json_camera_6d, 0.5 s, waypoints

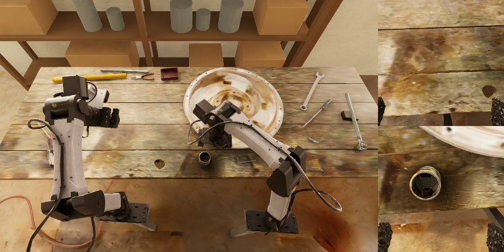R 100 79 839, 0 46 89, 100 7 -4, 83. L -310 -23 751, 2 9 100, 100 5 -3, 94. Camera 930, 0 -51 -86
{"right": {"position": [0.100, 0.079, 0.839], "rotation": [0.083, -0.883, 0.462, 0.997, 0.073, -0.040], "gripper": 0.083}, "left": {"position": [-0.310, -0.023, 0.751], "rotation": [0.047, -0.995, 0.084, 0.999, 0.045, -0.027], "gripper": 0.094}}

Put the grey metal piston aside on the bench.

{"right": {"position": [0.071, 0.092, 0.855], "rotation": [0.096, -0.852, 0.515, 0.995, 0.084, -0.047], "gripper": 0.083}, "left": {"position": [-0.310, -0.023, 0.751], "rotation": [0.047, -0.995, 0.084, 0.999, 0.045, -0.027], "gripper": 0.094}}
